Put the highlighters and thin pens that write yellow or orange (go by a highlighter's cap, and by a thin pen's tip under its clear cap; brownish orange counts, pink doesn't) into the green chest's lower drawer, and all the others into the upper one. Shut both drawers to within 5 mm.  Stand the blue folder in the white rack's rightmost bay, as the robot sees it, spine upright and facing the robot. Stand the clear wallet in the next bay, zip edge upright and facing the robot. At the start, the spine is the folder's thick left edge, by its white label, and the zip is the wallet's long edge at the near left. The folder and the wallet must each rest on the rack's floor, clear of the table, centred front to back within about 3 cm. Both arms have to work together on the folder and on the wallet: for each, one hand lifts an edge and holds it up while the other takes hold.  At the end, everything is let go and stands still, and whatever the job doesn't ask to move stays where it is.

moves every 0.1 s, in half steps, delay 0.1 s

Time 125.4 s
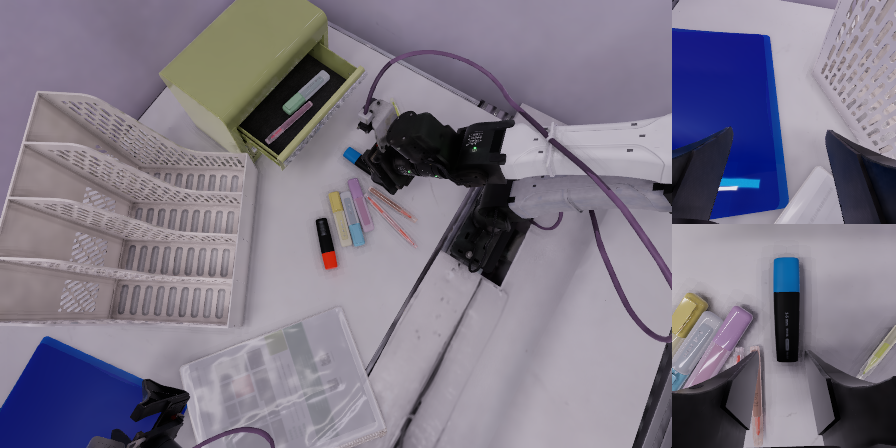C575 R525672324445574539559502581044 L419658215416519551550488586087

R484510516505504504500
R486504515505502504500
R484502516506502506500
R485504517506502506500
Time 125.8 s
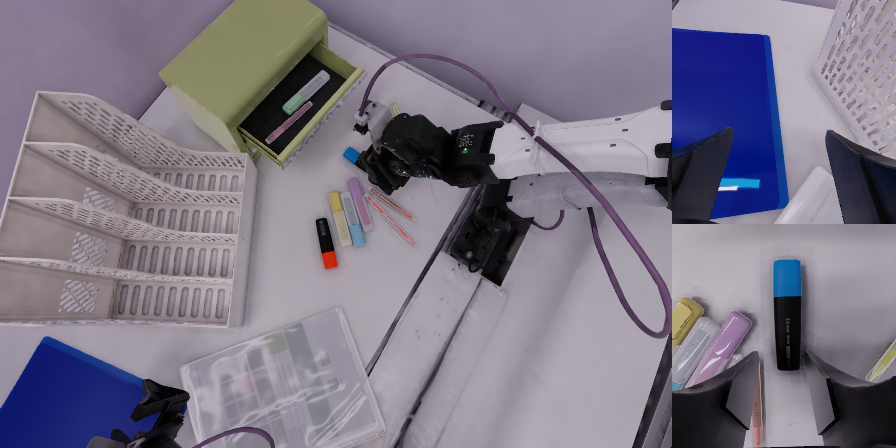C575 R524674324446574539559501580044 L419658215416519551550488586087

R485506517505502504500
R484508516505502504500
R482506517505500504500
R481504515506500506500
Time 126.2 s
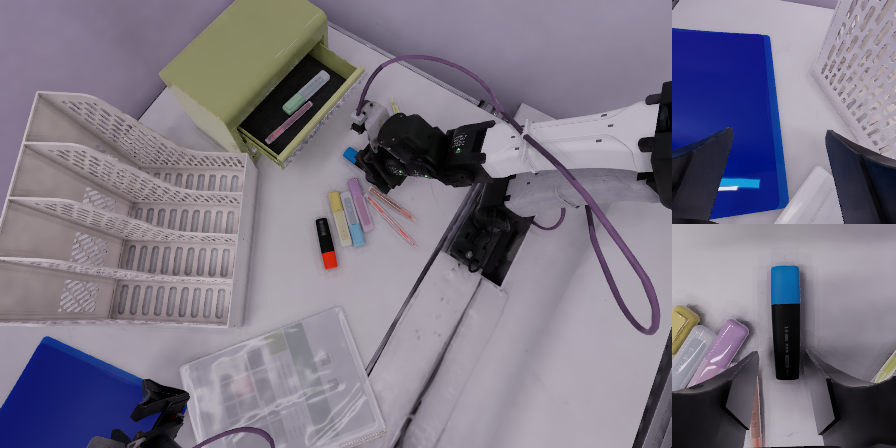C575 R523676326446574539560501580044 L419658215416519551550488586087

R484504516505500504500
R483504514505500504500
R484504516505500504500
R482504517505500504500
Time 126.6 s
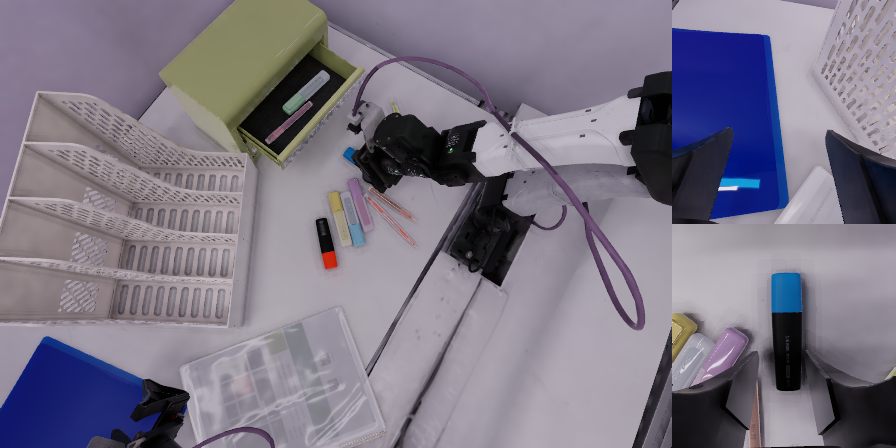C575 R521678327446575539560501580044 L419658215416519551550488586087

R482504517506500506500
R486506515506500506500
R488506511506500506500
R494510509
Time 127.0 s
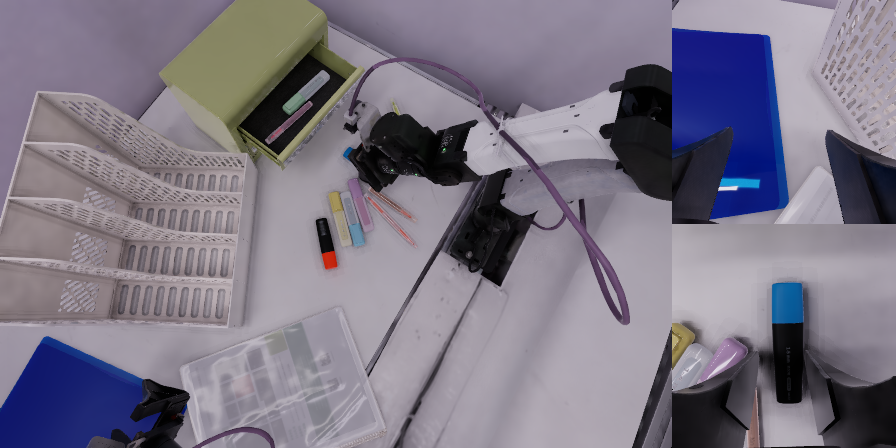C575 R519680328445573539560502580044 L419658215416519551550488586087

R499516506
R503522505
R508526502
R500500500500500500500
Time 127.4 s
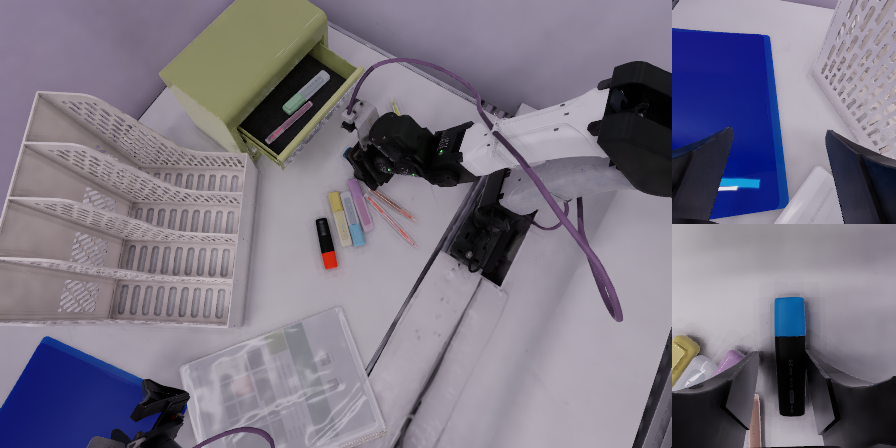C575 R517679329441570541559502580044 L419658215416519551550488586087

R500500500500500500500
hold
hold
R504502499499500498460
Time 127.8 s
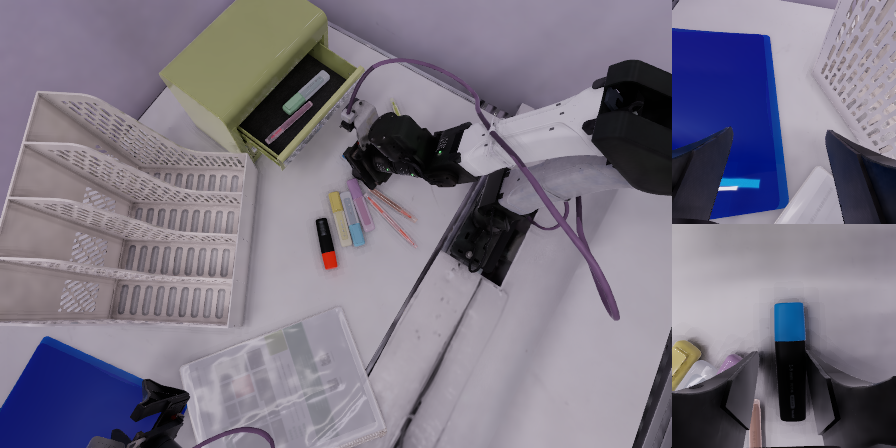C575 R516679330441569542559503580044 L419658215416519551550488586087

R504502499499500498460
R503502501499500498470
R503500501501502497475
R503500501501502497475
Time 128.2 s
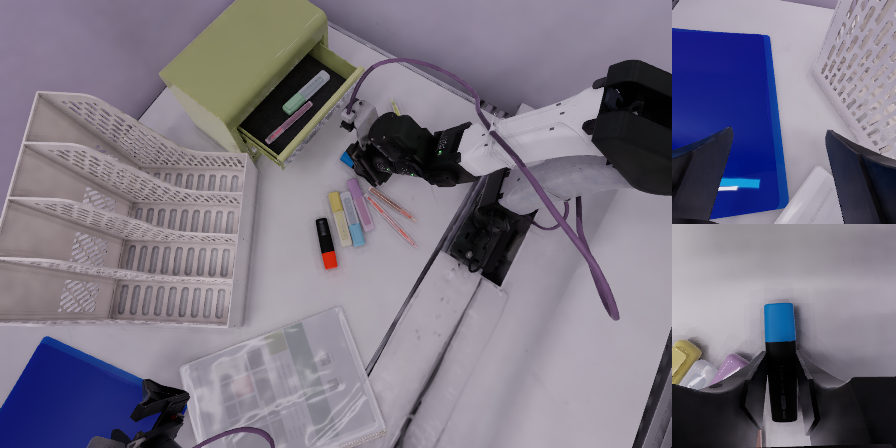C575 R516679329441569541559503581026 L419658215416519551550488586087

R503500501501502497475
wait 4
R504500502
R504500502
hold
hold
R504490499
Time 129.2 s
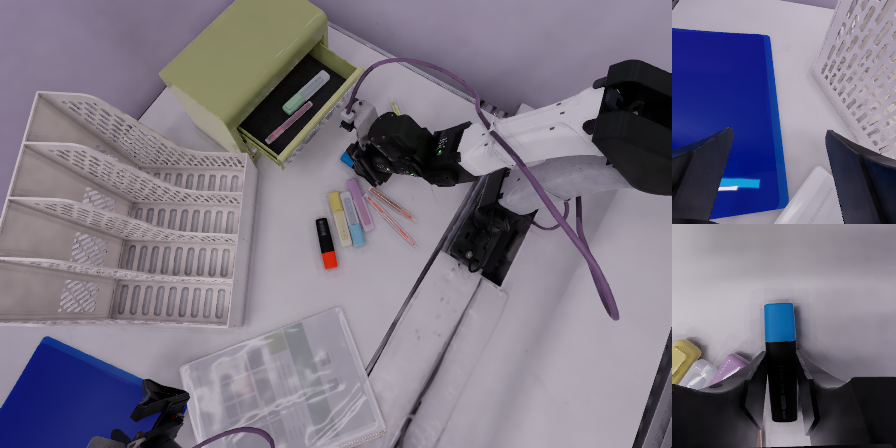C575 R516680329441570541559503581026 L419658215416519551550488586087

R506480498
R510454491500498500490
R510430486499496503490
R505408472494478506490
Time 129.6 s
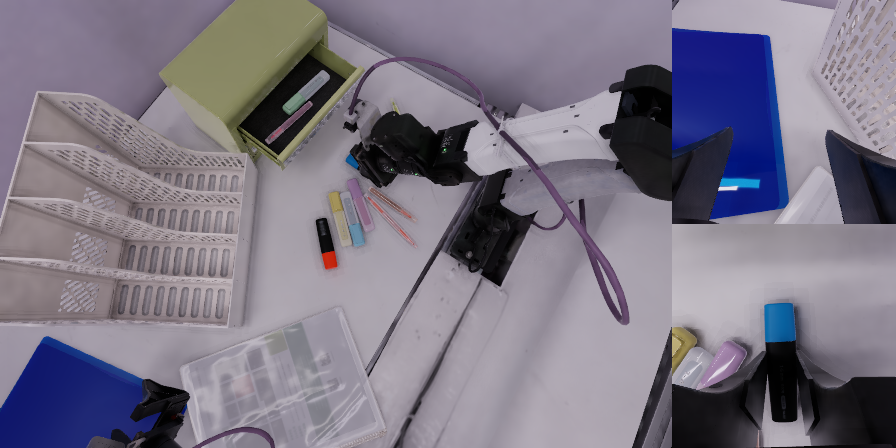C575 R520678328444572540559502580026 L419658215416519551550488586087

R505402458490458507490
R513412441484442501490
R521424431481434496490
R522428422479426495490
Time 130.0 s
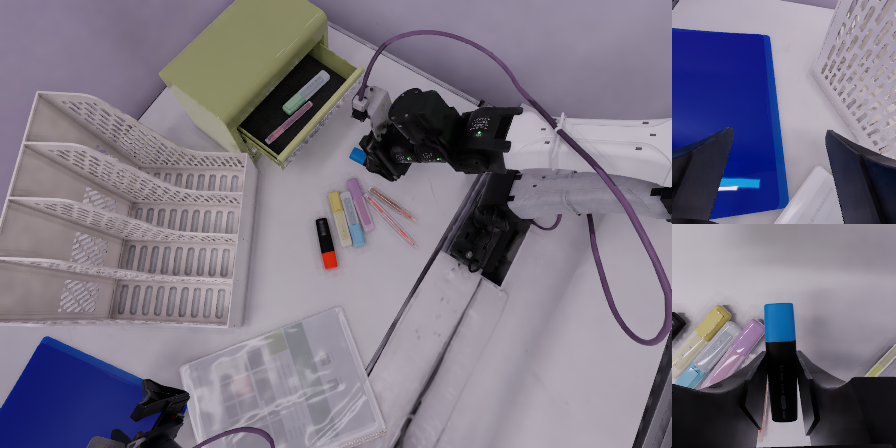C575 R522663324437572529548507588026 L419658215416519551550488586087

R521426416479422497490
R517422418478422500490
R514420421478420503490
R502422431477420506490
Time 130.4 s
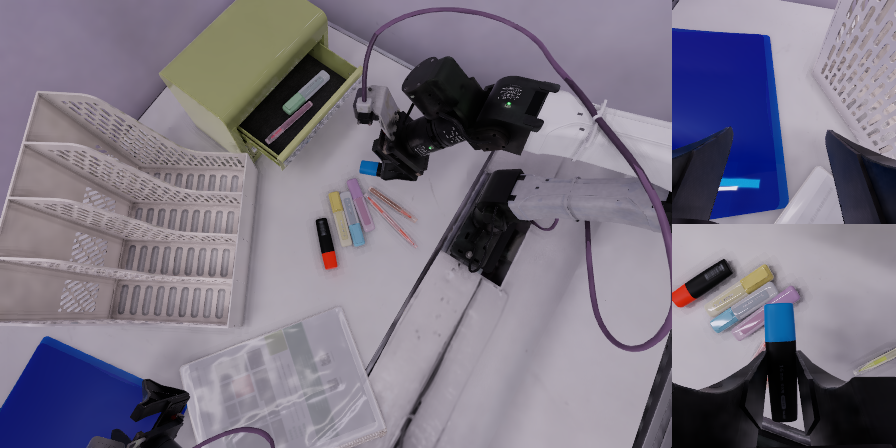C575 R526652315435576501520515597026 L419658215416519551550488586087

R494430441476420504490
R476438461487424506490
R462442475498428511490
R434450506511432517490
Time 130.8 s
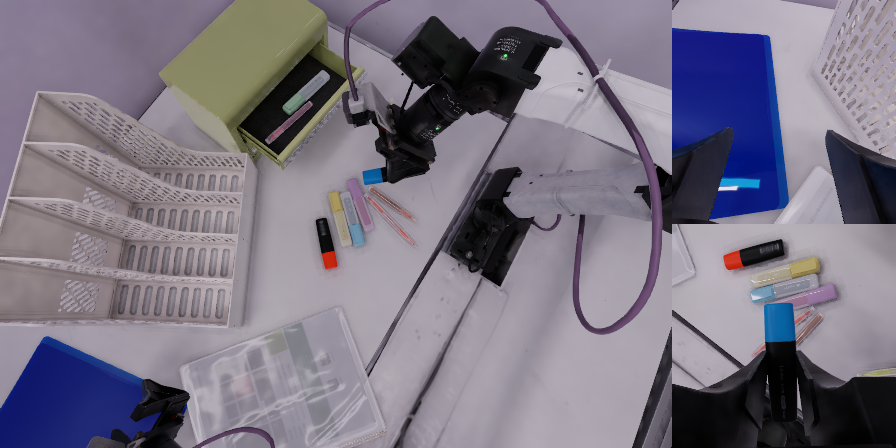C575 R526643310443578473489525596026 L419658215416519551550488586087

R414456529521434520490
R389466551526434521490
R377472561529436521490
R371474570532438522490
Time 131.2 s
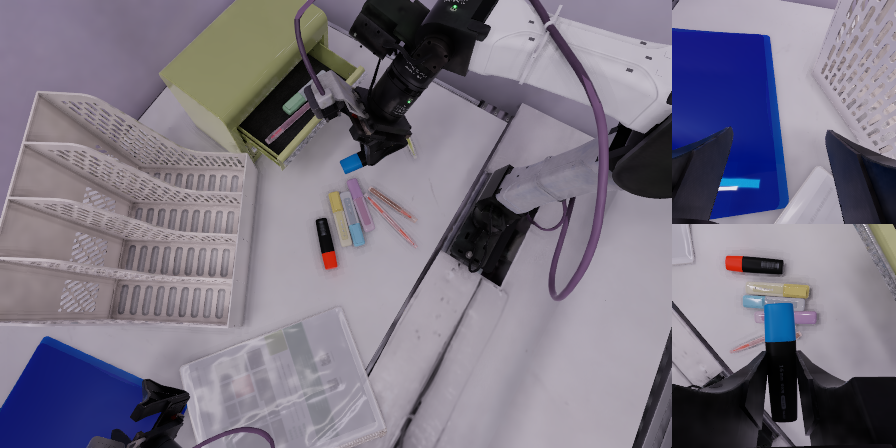C575 R514638316450579464463517591026 L419658215416519551550488586087

R371474573533438524490
R375476575533438521490
R377478576535438520490
R398498559530446516490
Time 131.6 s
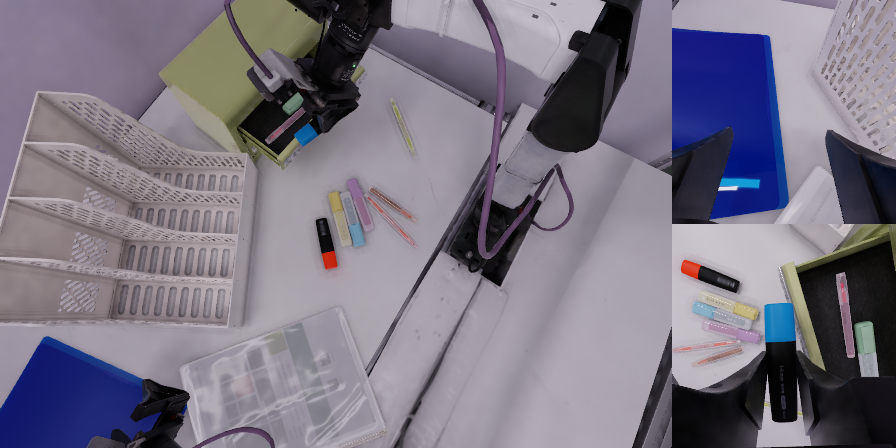C575 R494634330454581463439501579026 L419658215416519551550488586087

R419516545525452512490
R453542520516466506490
R468556510510478508490
R475564502506486508490
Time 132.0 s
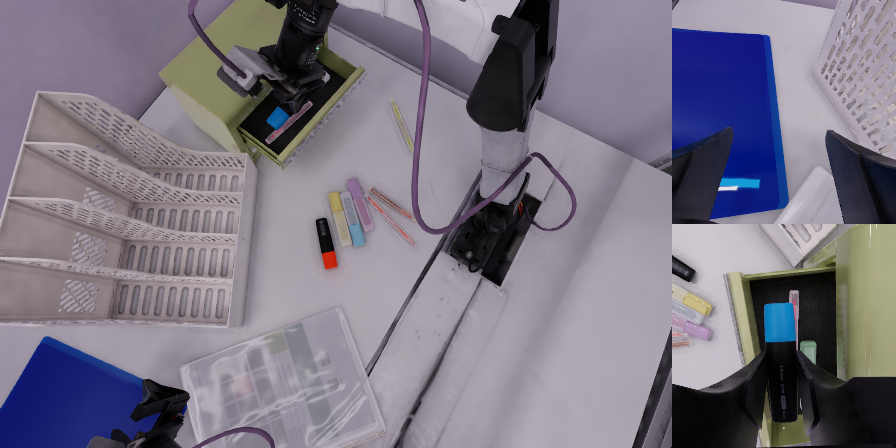C575 R484637338458583464426492566026 L419658215416519551550488586087

R474570501504490509490
R471558503505492511490
R467550505506492513490
R467542505503492512490
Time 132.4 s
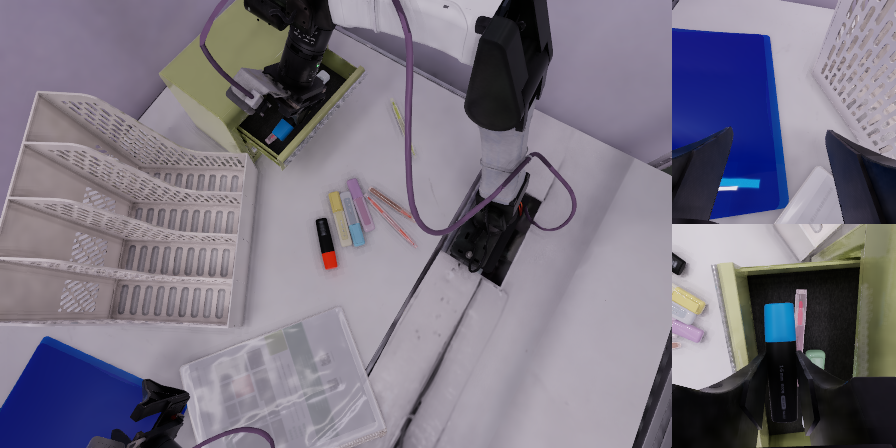C575 R484647339461584463424493564026 L419658215416519551550488586087

R471540503503494512490
R474534501502494511490
R477532498500494507490
R477520498500494507514
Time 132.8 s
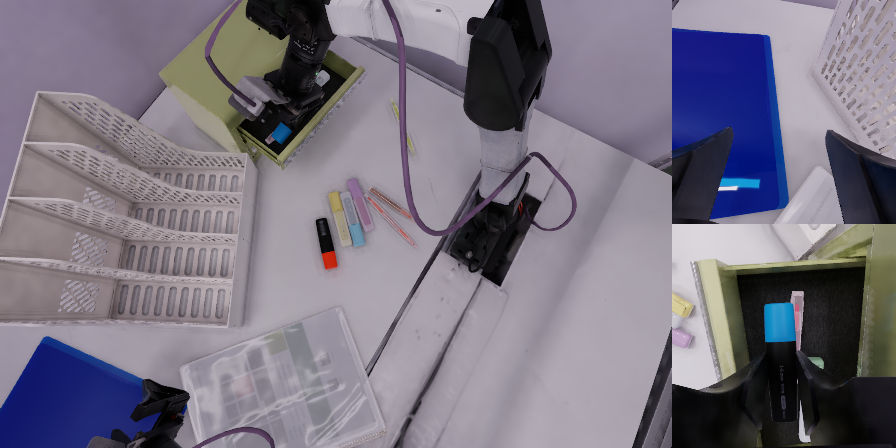C575 R483651339459584464424491564026 L419658215416519551550488586087

R479516497500494507508
R481512496500494507508
R481510496500494507500
R482510495500494507500
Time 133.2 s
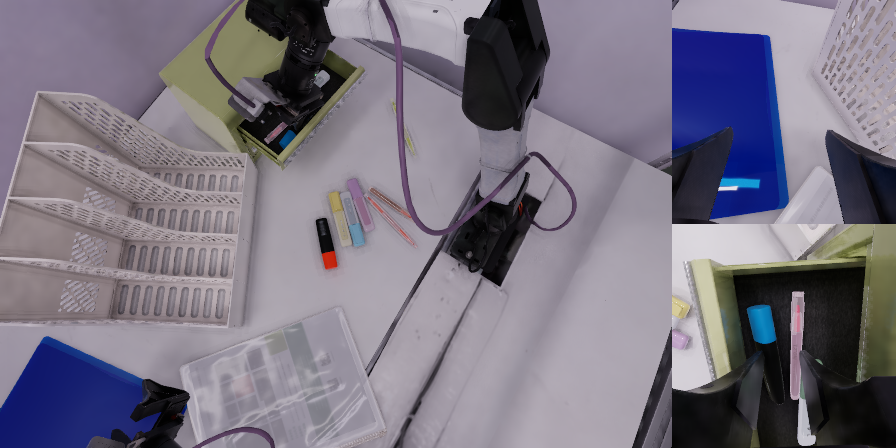C575 R482652340459584464424490564034 L419658215416519551550488586087

R482510495500494507500
R482510495500494507500
R482512495500494507500
R482512495500494507500
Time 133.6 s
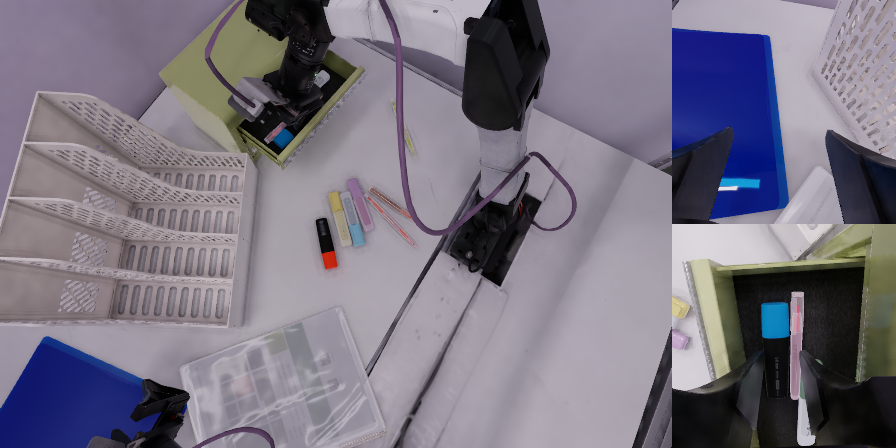C575 R482652340459584464424490564034 L419658215416519551550488586087

R486512493499494506500
R489512491498494504500
R491512490498496504500
R491512490
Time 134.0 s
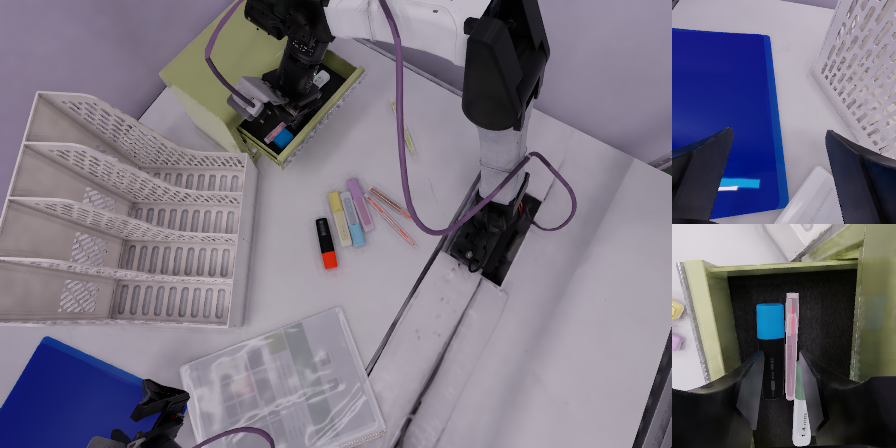C575 R481652340458584465424488563034 L419658215416519551550488586087

R492512491
R492510491
R490508492
R492508491
R492508491
R492508491
R492508491
R492508491
R492508491
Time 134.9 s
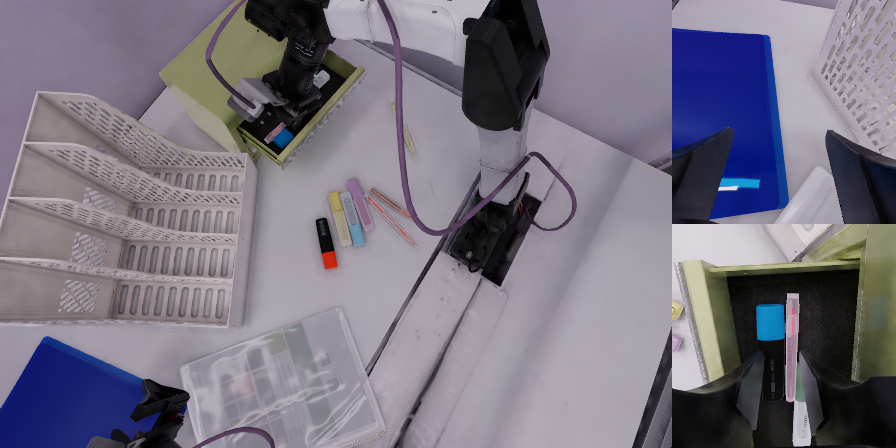C575 R481653340458584465423488563034 L419658215416519551550488586087

R492506491
R493504493
R494502494
R497502495
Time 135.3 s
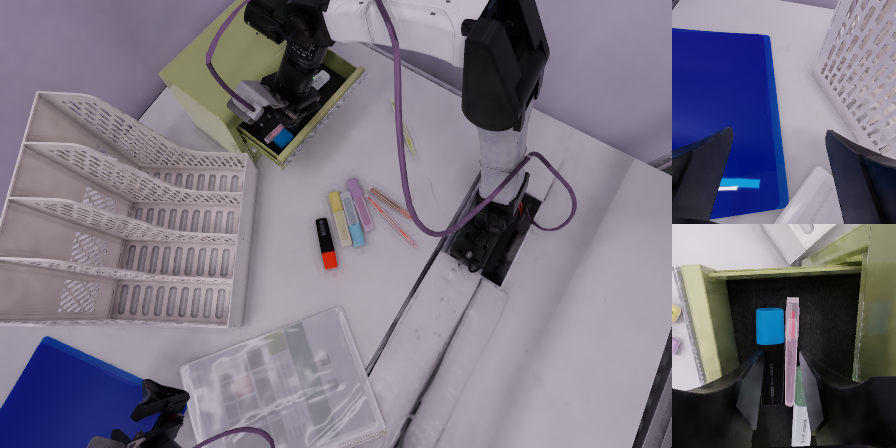C575 R480653340457583465423487563034 L419658215416519551550488586087

R498502497
R499502496
R499502496
R499502496
R499502496
R499502496
R501492494
R502480496
R506450494
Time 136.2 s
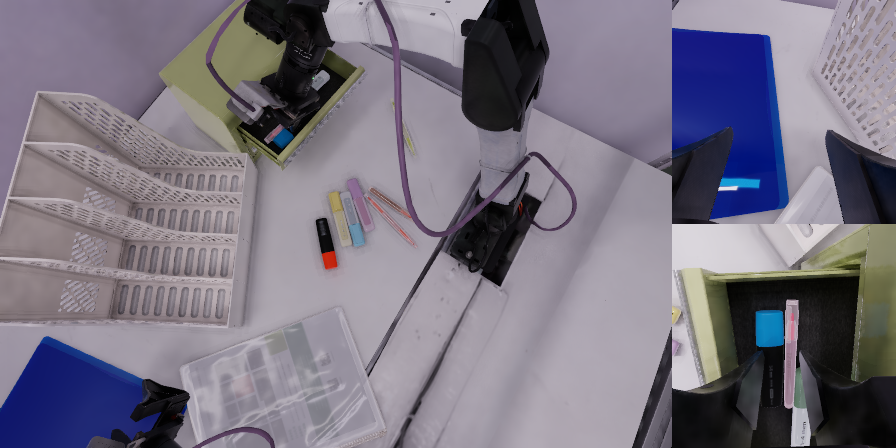C575 R480653339457583464423487562034 L419658215416519551550488586087

R509418492
R509396489499508498500
R515392483499516498500
R526420470494538492500
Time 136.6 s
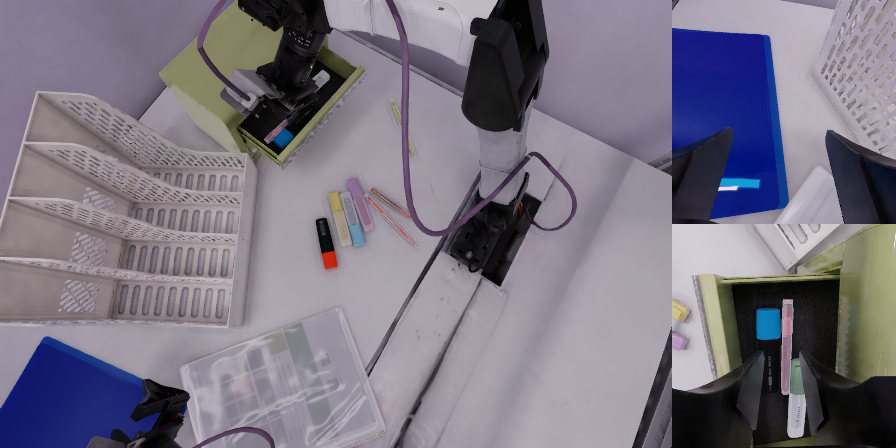C575 R480645339457583464423487563034 L419658215416519551550488586087

R534438465492558488500
R536448468495574489500
R535460474497582488500
R527470482498588489505
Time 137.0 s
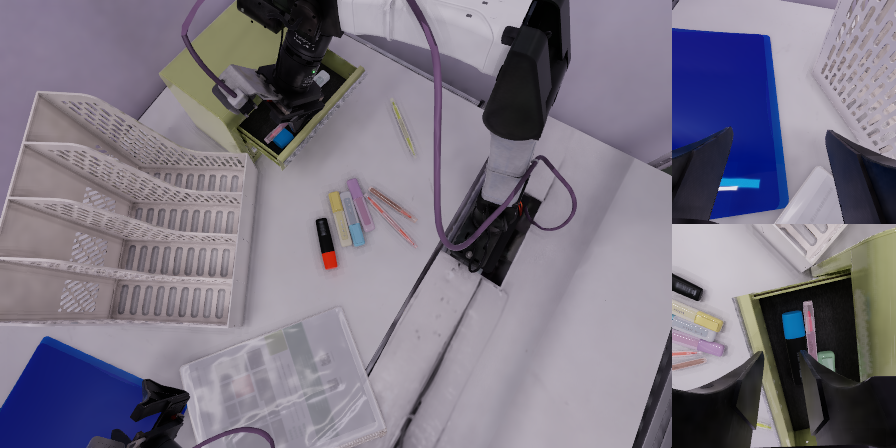C575 R484640331456584468437496577034 L419658215416519551550488586087

R520476487498590489505
R521482488499592491505
R521478488500592493500
R523480487500594493500
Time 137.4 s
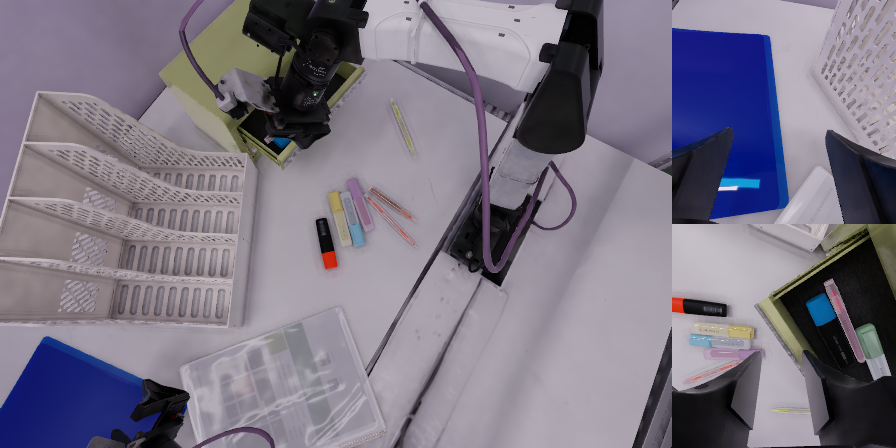C575 R488641325456588482468504595039 L419658215416519551550488586087

R523480484501594494500
R525488480501596494500
R529494475503596493500
R533502470503596493500
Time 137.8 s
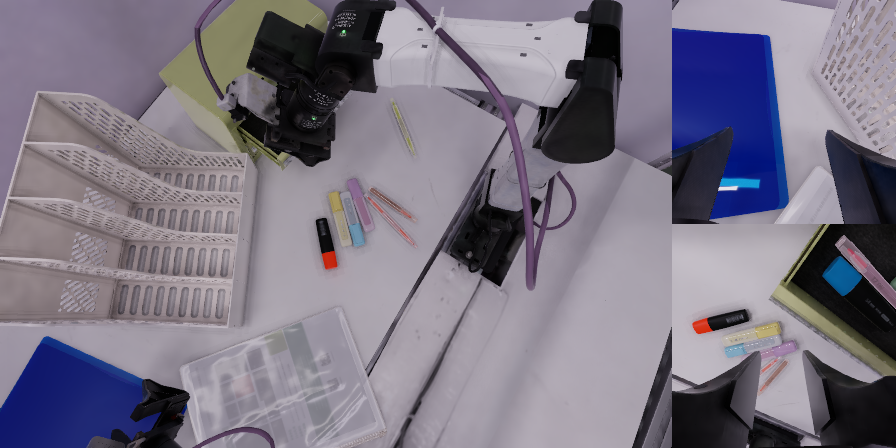C575 R493642317460592496506507600040 L419658215416519551550488586087

R537508465504596495500
R546524457504596495500
R550532449504598495500
R553544440505598497500
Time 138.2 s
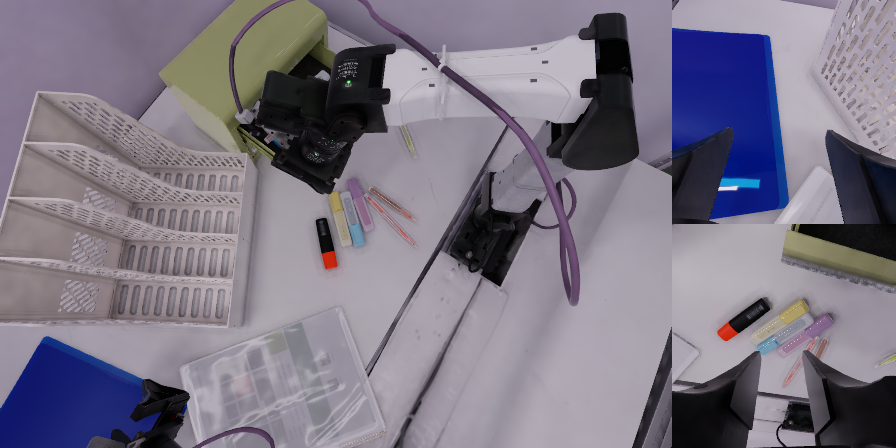C575 R499648306470595507542506591040 L419658215416519551550488586087

R553550435506598498500
R555554434506598498500
R550552438506598501500
R540542451507590503500
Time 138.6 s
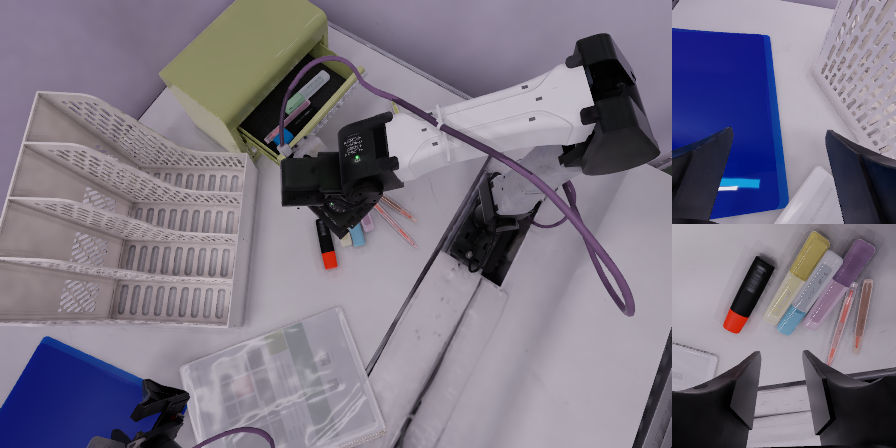C575 R509659291484598515572501569040 L419658215416519551550488586087

R532536462508580504500
R519522482511564505500
R513516494512550504500
R506510508512538504500
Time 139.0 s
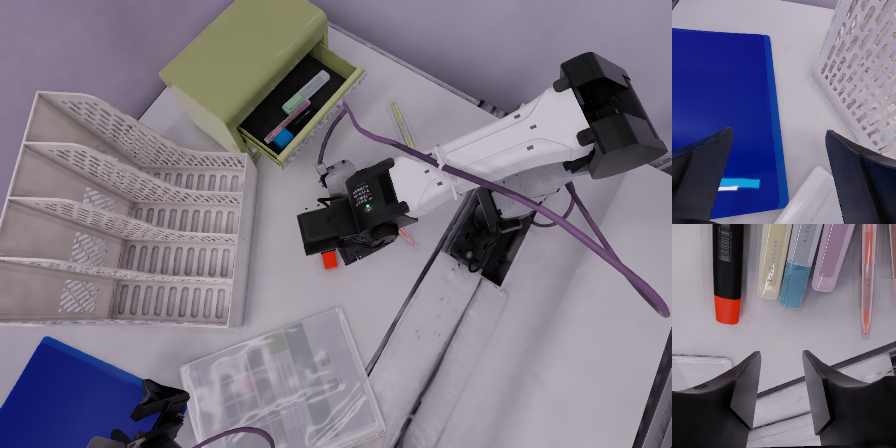C575 R515665281491598517590501544040 L419658215416519551550488586087

R507510514513528501500
R508508516514522500500
R507508514513518498500
R507508514513516498500
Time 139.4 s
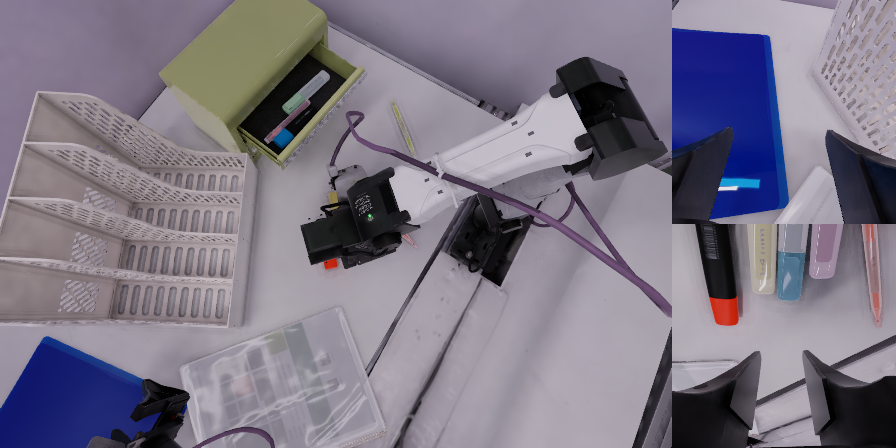C575 R516667279493598518594501533040 L419658215416519551550488586087

R508508516513516498500
R510508515513514498500
R512508514513514498500
R510506518513512498500
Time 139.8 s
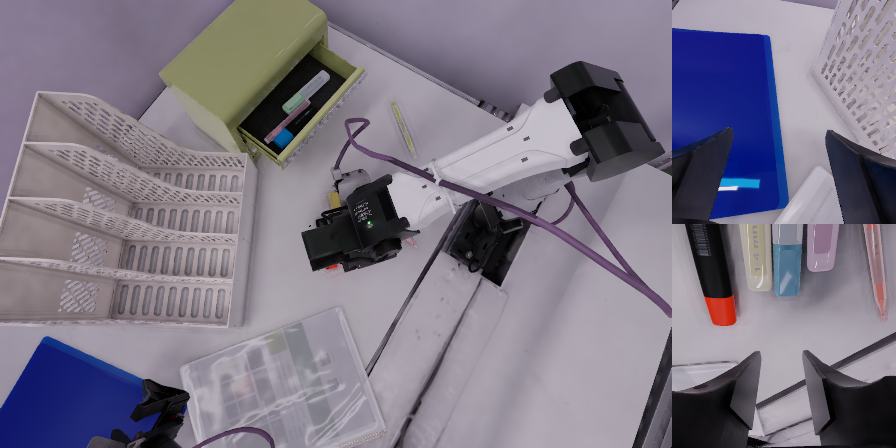C575 R516668277494598518596500529040 L419658215416519551550488586087

R506504520512510499500
R503500522512508499500
R503500522512506499500
R503500522512506499500
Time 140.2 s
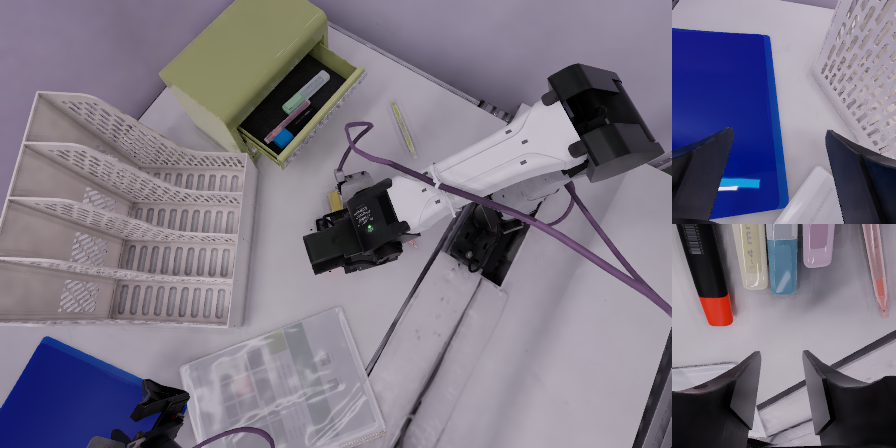C575 R517669277495598518596500527040 L419658215416519551550488586087

R503500522512506499500
R503500522512506499500
R503500522512506499500
R503500522512506499500
R503500522512504499500
R502500518510504500500
R503498515507502500500
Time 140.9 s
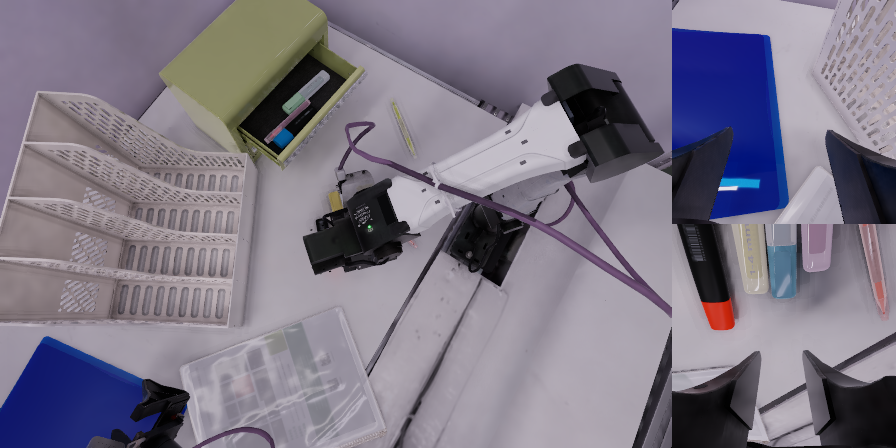C575 R516669278494598521597500525040 L419658215416519551550488586087

R503498512506502498500
R504500509
R506500508
R503498508
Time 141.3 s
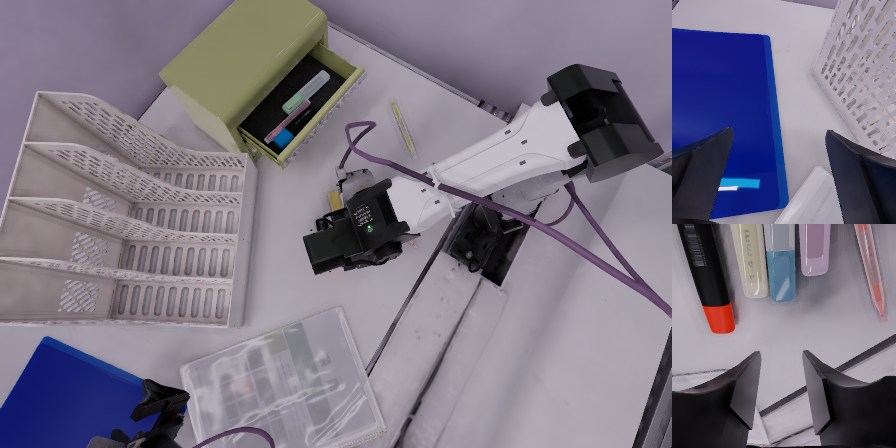C575 R516669278495597522597500525040 L419658215416519551550488586087

R503498508
R503498508
R503498508
R503498508
R503498508
R502498506
R501498504
hold
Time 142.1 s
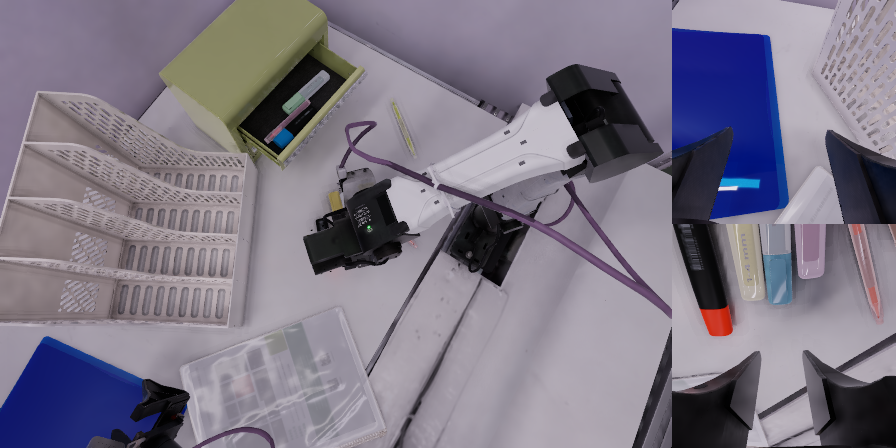C575 R517669279495597523597499524040 L419658215416519551550488586087

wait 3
R497504499
R499510498
R499516498
R499520498
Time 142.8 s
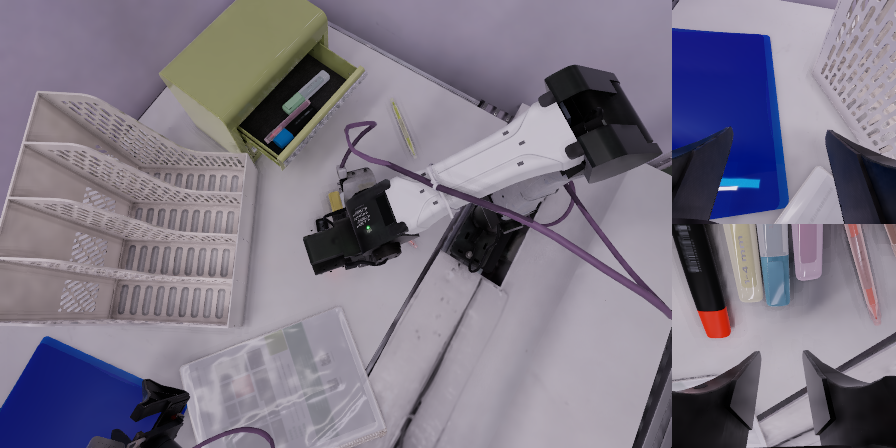C575 R517669279496597524597498524040 L419658215416519551550488586087

R499524498
R498524497
R493522497
R494522499
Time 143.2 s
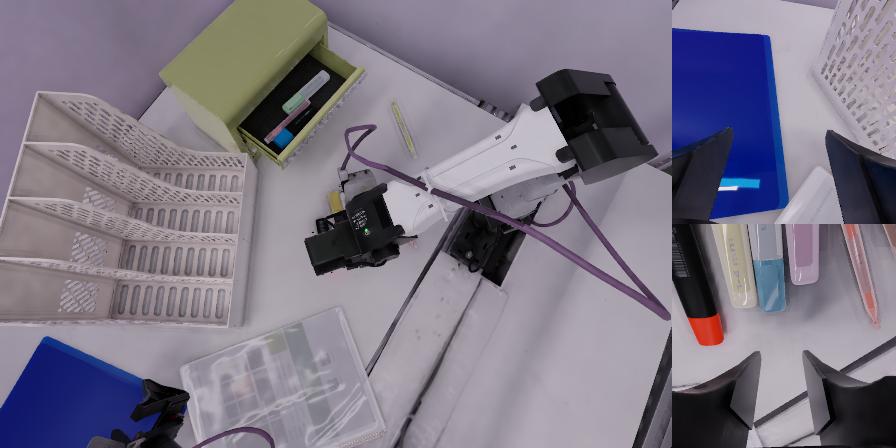C575 R518672280498597524597496524040 L419658215416519551550488586087

R493520500
R494522502
R494522502
R494522502
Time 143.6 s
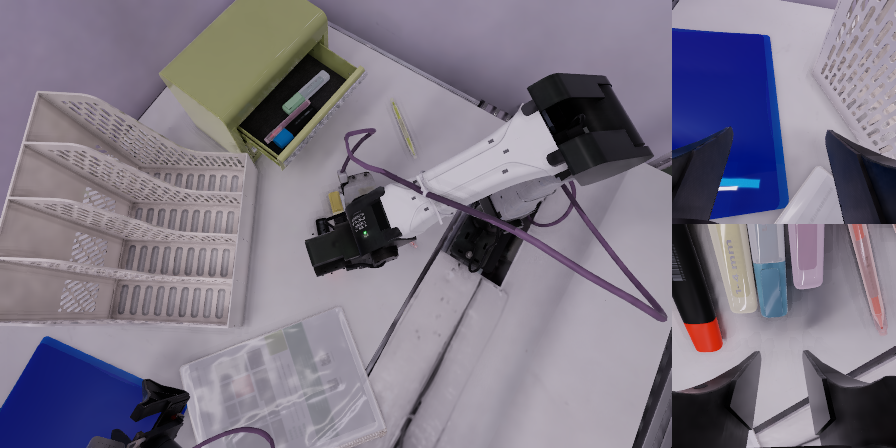C575 R518675280497597524597497524040 L419658215416519551550488586087

R494522502
R492520503
R493520504
R494520506
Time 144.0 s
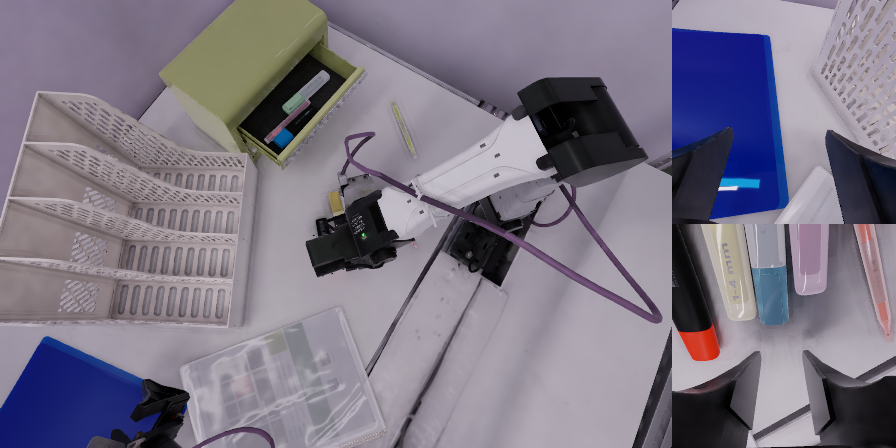C575 R518677280497597524597497524040 L419658215416519551550488586087

R494522506
R495522503
R496522501499496503500
R496520501499494503500
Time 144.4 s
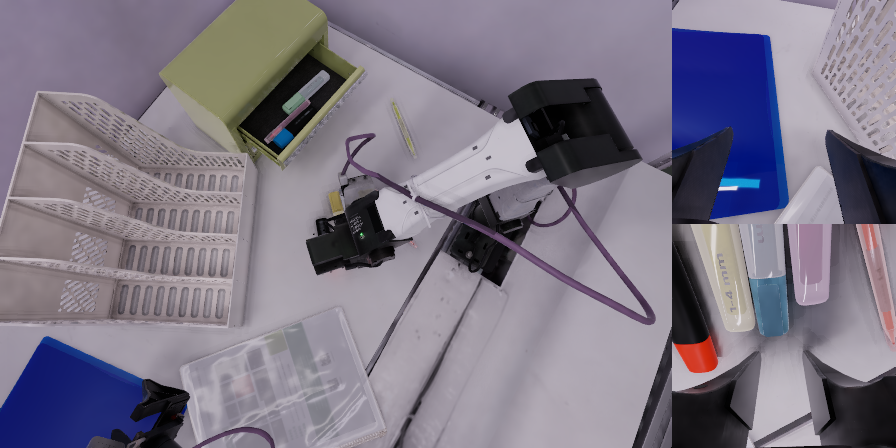C575 R518680281497597524597497523040 L419658215416519551550488586087

R496520501499494503500
R500500500500500500500
hold
R500498500
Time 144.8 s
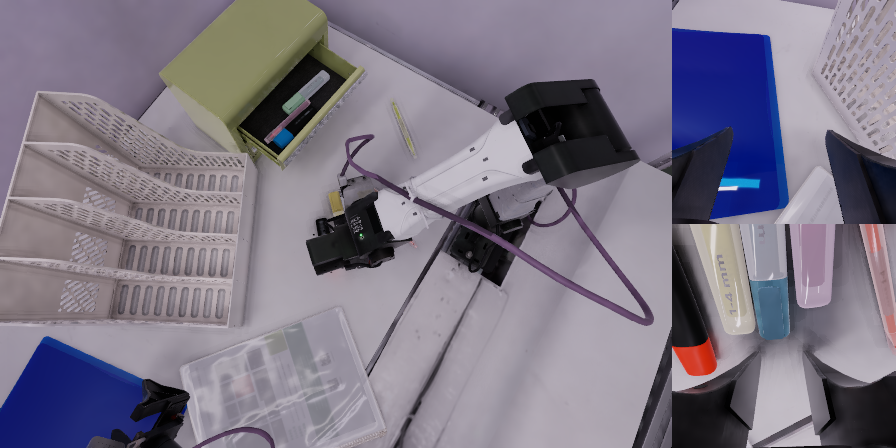C575 R518681281497597524597497524040 L419658215416519551550488586087

R497496499
R497496499
R493496512
R490494524
R487494535
R485494542
R486496536499494503500
R485496532499492503500
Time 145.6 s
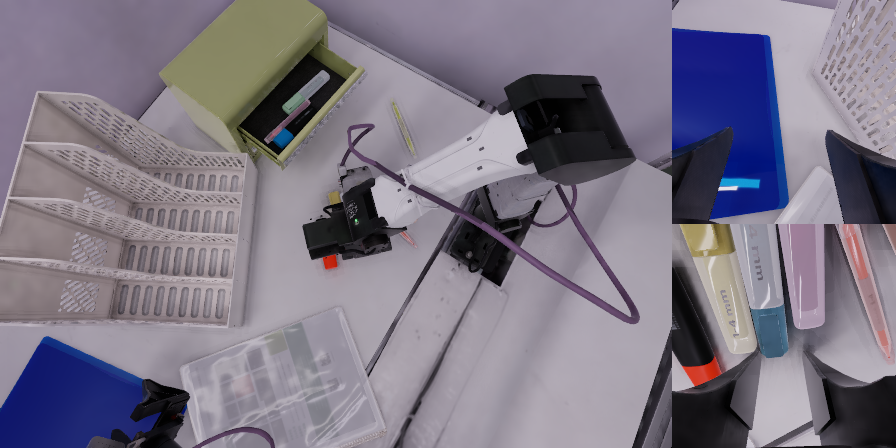C575 R517681286499597524598496520040 L419658215416519551550488586087

R485496527501492504500
R488496518501492504500
R487496516501492504500
R487496516501494504500
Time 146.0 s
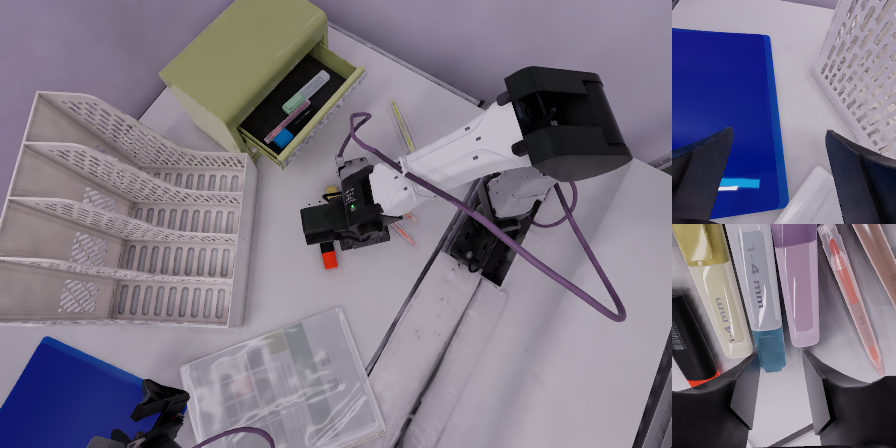C575 R516680289500597524598495521040 L419658215416519551550488586087

R486496519499496506500
R485496520501496504500
R485496517499496506500
R487496509499494506461
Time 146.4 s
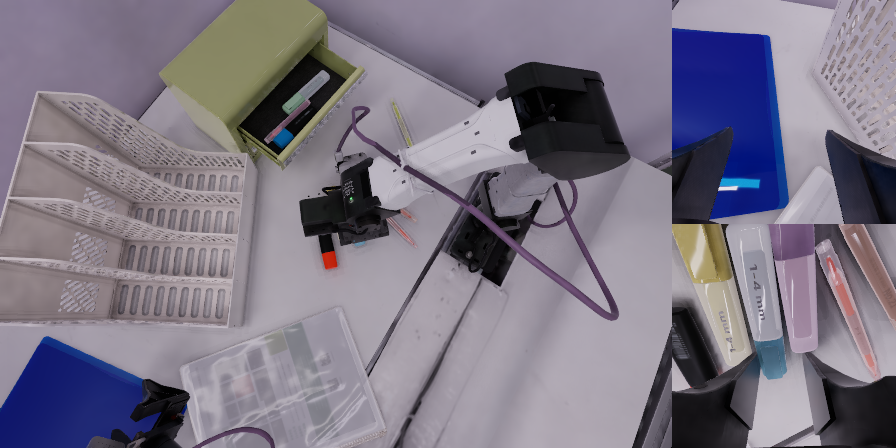C575 R516680292500597524598494521040 L419658215416519551550488586087

R487496506499496506461
R487496502499494506475
R488496501499496506479
R487496499499496506479
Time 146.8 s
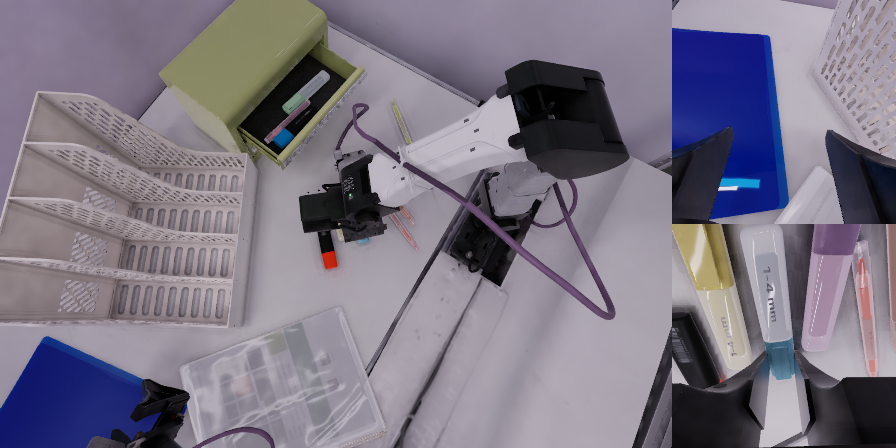C575 R516680293500597524597494522023 L419658215416519551550488586087

R487496499499496506479
R487496499499496506490
R487496499499496506490
R488496501499496506490
R488496501499496506490
R488496501499498506490
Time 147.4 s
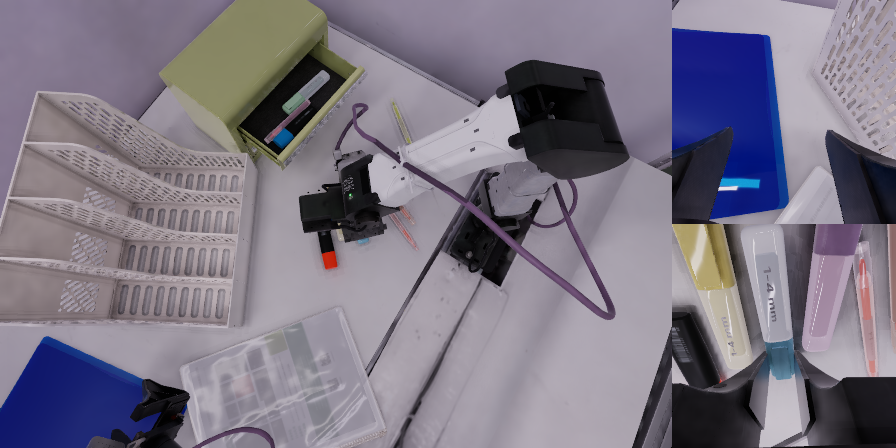C575 R516680293500597524597494523023 L419658215416519551550488586087

R488496501
R488496501
R488496501
R488496501
R490496500
R490496500
R490496500
R490496500
R490496500
R490496500
R492496498
R492496498
R492496498
R493496500
R493496500
R493496500
R494496499
R494496499
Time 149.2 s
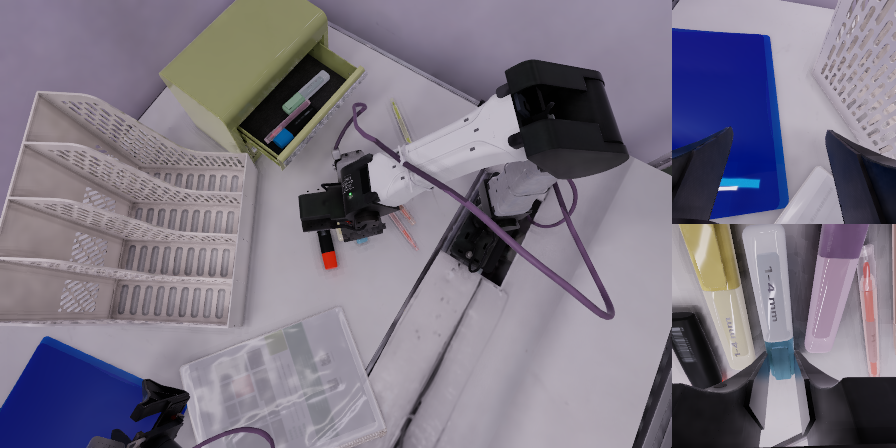C575 R515680293499597524597495523022 L419658215416519551550488586087

R494496499
R494496499
R494486499
R495476496
R494448499
R493420500
R485388517500508507490
R487372535498516508490
R493368553496524505490
